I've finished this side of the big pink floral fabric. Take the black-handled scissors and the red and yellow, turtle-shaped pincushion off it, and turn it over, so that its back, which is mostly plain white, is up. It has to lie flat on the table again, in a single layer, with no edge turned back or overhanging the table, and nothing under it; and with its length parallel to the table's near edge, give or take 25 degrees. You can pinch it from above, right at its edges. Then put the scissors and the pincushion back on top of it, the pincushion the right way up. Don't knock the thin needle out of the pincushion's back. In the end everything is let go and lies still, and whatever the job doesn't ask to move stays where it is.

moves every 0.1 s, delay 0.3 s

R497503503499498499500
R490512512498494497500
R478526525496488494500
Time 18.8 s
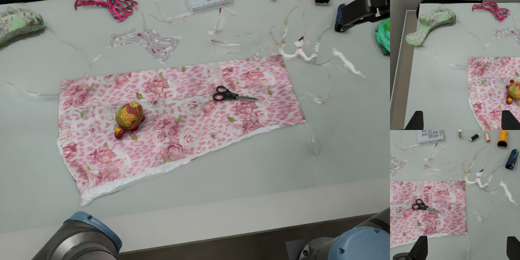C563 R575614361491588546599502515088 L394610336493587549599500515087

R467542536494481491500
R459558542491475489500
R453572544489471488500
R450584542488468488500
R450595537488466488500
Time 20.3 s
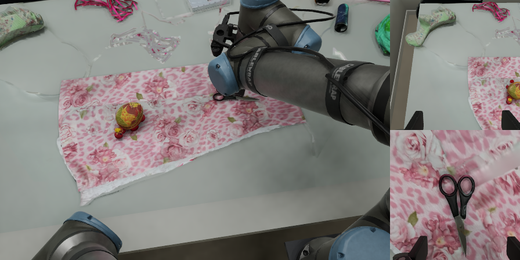C563 R533703388500600500528500596088 L394610336493587549599500515087

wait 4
L500501501499503501500
L501502503498506501500
L502504505497509502500
L502504507496511503500
L502505508495515504500
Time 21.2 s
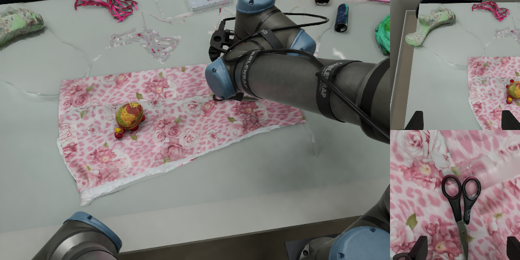C563 R533704388500600500527500596088 L394611337494587548599501512087

L503506510494518505500
L504508511494521505500
L505510513493523505500
L506511515493526505500
L508513517492528506500
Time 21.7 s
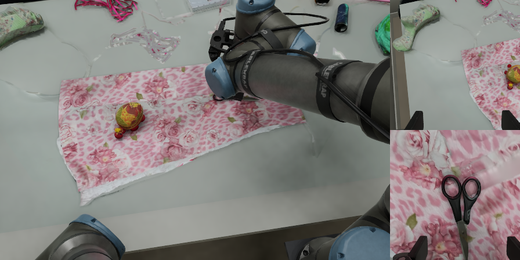C563 R533704388500600500527500596088 L396614341499591542599506488087

L509515518492530506500
L510516519492532506500
L512518519492534505500
L514519520492537505500
L515521521491538505500
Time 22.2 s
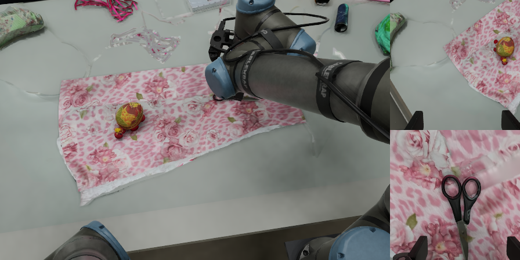C563 R533704388500600500527500596088 L399620348507596528583510445087

L517523523491540504500
L519525523491540504500
L521527523492542503500
L523528522492543502500
L525530522491543501500
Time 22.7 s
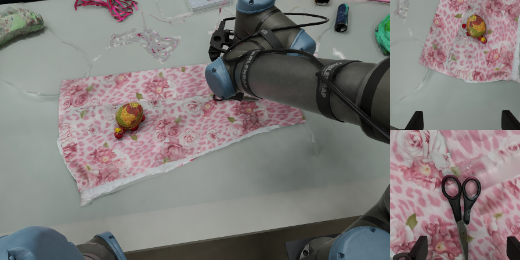C563 R533704388500600500527500596088 L406631358512599508535503406087

L527530521491543500500
L529532521491543500500
L530533520490544499500
L532534518490543498500
L532534516490543497500
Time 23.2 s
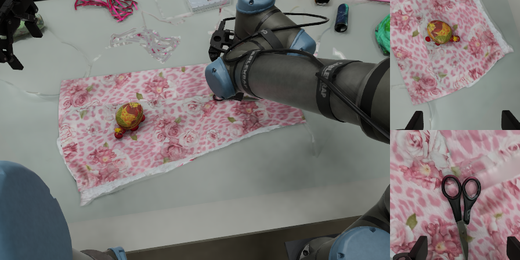C563 R533704388500600500527500596088 L418644368509599487468490406087

L533534515490542496500
L534535514489541496500
L534535512489539496500
L534534510489537496500
L533533508490536495500
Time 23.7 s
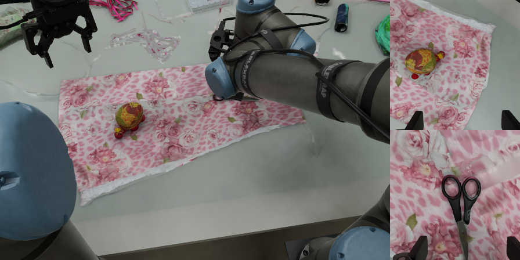C563 R533704388500600500527500596088 L432660375498595468416481450087

L532532507489534495500
L531532505489532495500
L529530504489530496500
L527528502490527495500
L525525501491525496500
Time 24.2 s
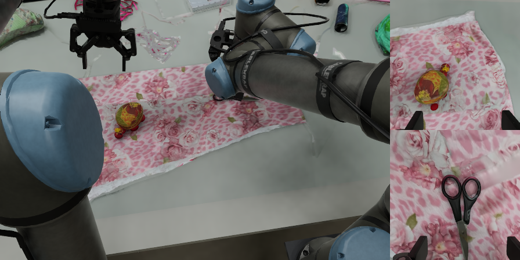C563 R533704388500600500527500596088 L447676379484589457401485506087

L523522500492522496500
L520519500493519497500
L516517500493515497500
L513514500494512498500
L510510500496509498500
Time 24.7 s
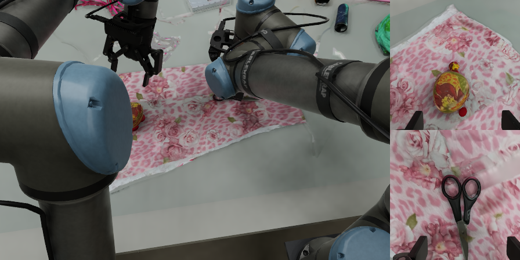C563 R533704388500600500527500596088 L458687379472584453410495544087

L506505500498506499500
L503502501
hold
hold
hold
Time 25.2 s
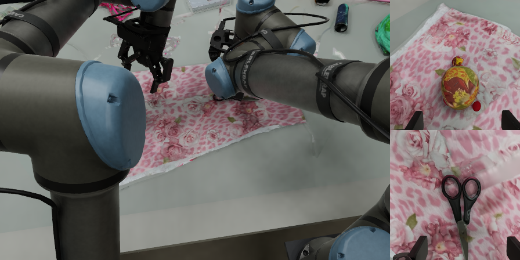C563 R533704388500600500527500596088 L462691379468582452417500556087

hold
R498502499500500500460 L498504497
R497505499500499500460 L495508494
R495507500500499500461 L493512491500499500500
R495508500500499500476 L493510491
R495507499500499500492 L493510491
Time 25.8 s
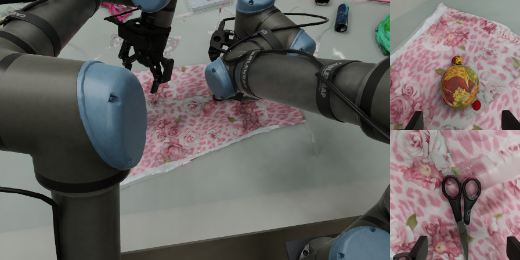C563 R532704387500600500526500596072 L462692378468582452417500556087

R495506499 L494510491
R496507499500499500500 L493511491500499500500
R496507499 L494511491
R498507499 L494511492
R499506499 L495511492
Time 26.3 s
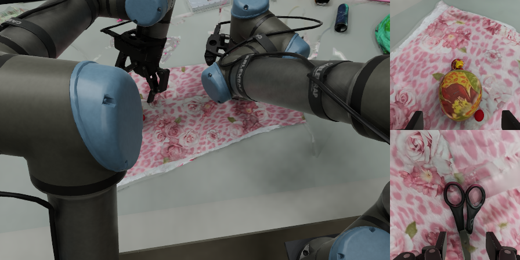C563 R530707387500600500525500597048 L459697375468582452416500555087

R500506500 L494511492
R500506500 L494511492
R501506500 L494512493
R501506499 L495512493
R501506499 L495512492
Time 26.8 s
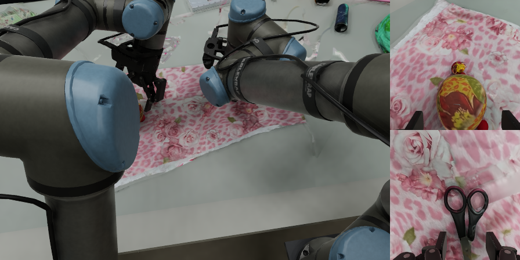C563 R529710387500600500525500597048 L457703371469582452416500554087

R501506499 L495512492
R501506500 L494512492
R501506500 L494511492
R501505500 L496508494
R501504499 L497505496
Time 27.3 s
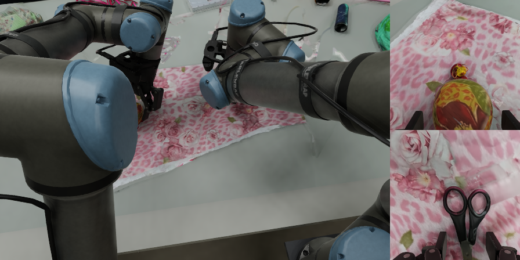C563 R529712387500600500525500597048 L455709368469582452416500554087

R501504499 L498503498
R501504499 L498504497
R500503500 L499502498
L499501498
R500501500500499500460 L499500499500500500460
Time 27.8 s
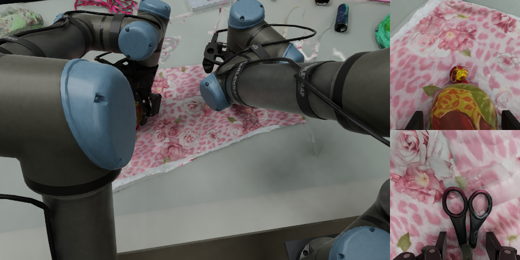C563 R529714387500600500524500597048 L453711366469582452416500554087

R500500500500499500460 L499500499500500500460
R500500500500499500460 L500500500500500500460
R500500500500500500468 L500500500500500500460
R500500500500500500469 L500500500500500500460
R501500500500500500469 L500500500500500500460
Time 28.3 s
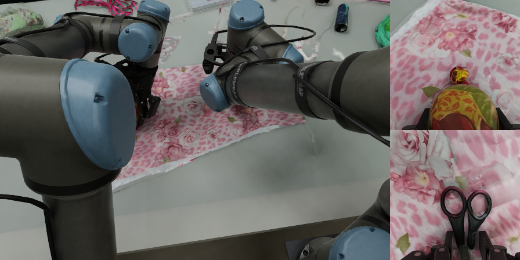C563 R529714387500600500524500597032 L453712366469582452416500554065

R501500500500500500469 L500500500500500500460
hold
R500491500 L500491500
R500482500 L500482500
R500467500 L500468500
R500460501 L500460502
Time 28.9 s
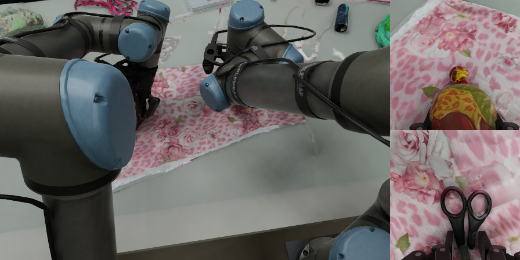C563 R529714387500600500524500597031 L453711366469582452416500554059

R500471501 L500471502
R499487501 L500486502
hold
hold
L495500503
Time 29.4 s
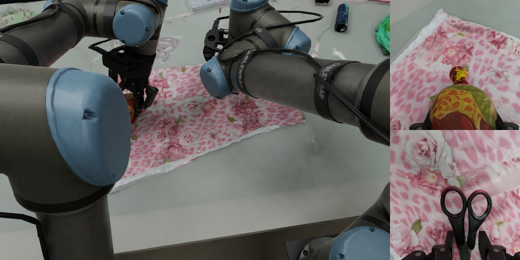C563 R529702387500600500524500597031 L453700365469582452416500554059

L480502507501502499490
L459506513502505498490
L438509515502508498490
L421510515502510498490
L409509511502512499490
L402508505502512499490
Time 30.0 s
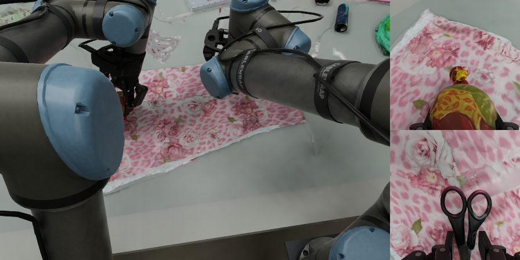C563 R529702387500600500524500597031 L441701369468583455419501559059

L401505498501512501490
L404503491499511501490
L413500486498510502490
L426499483498508502490
L444498484498506503490
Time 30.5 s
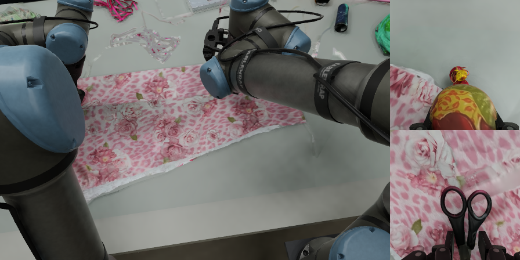C563 R529702387500600500524500597031 L397704370460584463431500573059

L465499489498504502490
L485500495
L497500498
hold
hold
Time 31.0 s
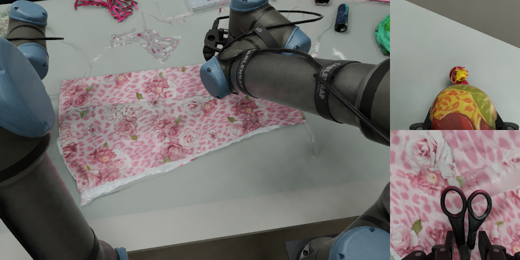C563 R529702387500600500524500597031 L374704364455582464438500579059

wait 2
R505500501
R516501504500498500490
R534502509500497500490
R552504512500495500490
R567505512500494501490
R578505510500492501490
R587505506500491500490
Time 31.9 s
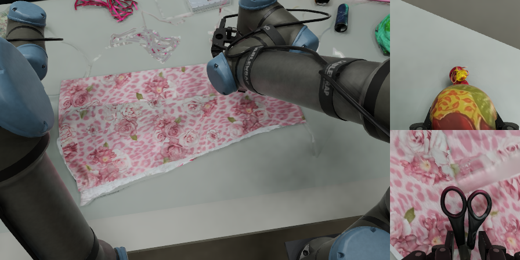C563 R536702389500600500521500598031 L374704364455582464438500579059

R591505500500490500490
R594506494500490500490
R593506488500490500490
R589506482500491500490
R581505478500492500490
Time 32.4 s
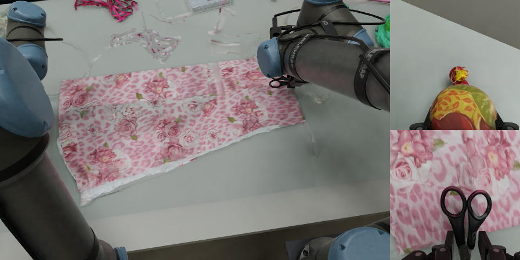C563 R578704393500600500506500600031 L374704364455582464438500579059

R571505476500493500490
R558504478500494500490
R544504481500495499490
R527502487500497500490
R512501493
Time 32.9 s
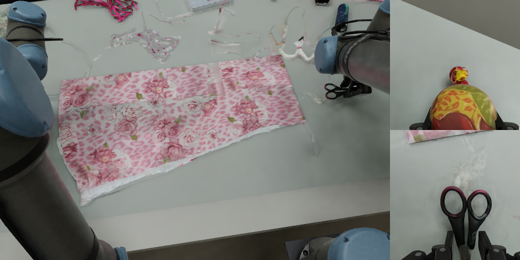C563 R613706384500600500493500600031 L374704364455582464438500579059

R503501498
hold
hold
hold
R500506499 L500506500
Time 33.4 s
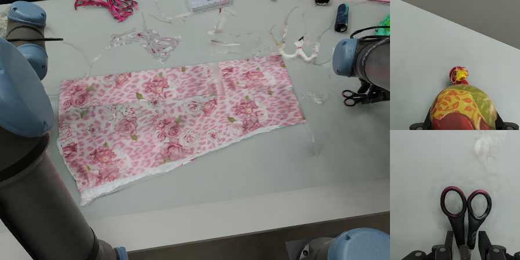C563 R620707382500600500491500600031 L374704364455582464438500579059

R500511499 L500511500
R500515499 L500515500
R500515500 L500516500
R500513500 L500514500
R500511499 L500512500
R500508499 L500508500
R500506499 L500507500
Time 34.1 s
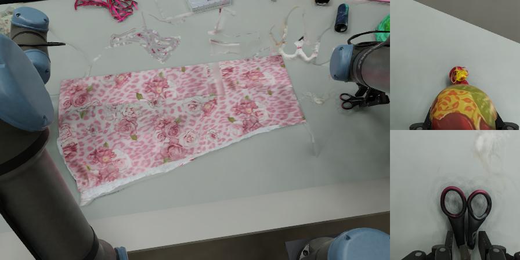C563 R620712382500600500491500600031 L374709364455582464438500579059

R500503500 L500504500
R500502499 L500503499
R500501499500500500517 L500501499500500500528
R500500499500500500517 L500500499500500500528
R500499500500500500517 L500499500500500500528
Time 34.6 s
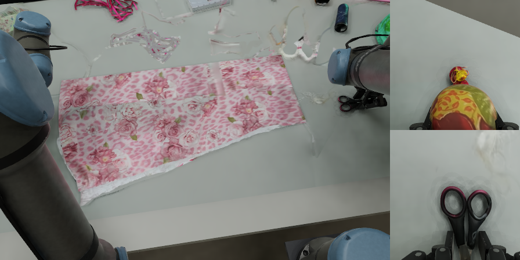C563 R620714382500600500491500600031 L374711364455582464438500579059

R500498500500500500512 L500499500500500500522
R500498500 L500499500500500500509
R500497500 L500498501
R500492500 L503492503
R500486501 L507487506
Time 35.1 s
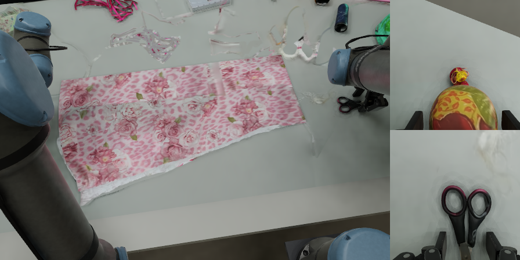C563 R620714381500600500491500600048 L374711364455582464438500579087

R500477501 L513475512
R500471501 L518469515
R500464501 L518461516
R500462501 L515459513
R500459501 L508452508
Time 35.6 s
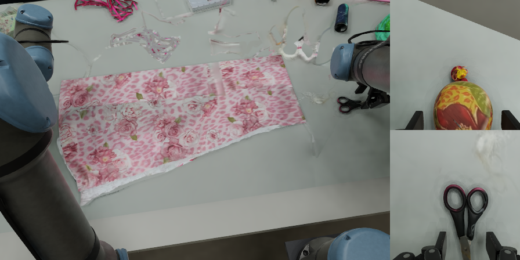C563 R620707381500600500491500600048 L378704367455582464438500579087

R500457500 L503446504
R500463501 L500453502
R500471501 L500463501
R500486501 L500482501
R500493500 L500491501
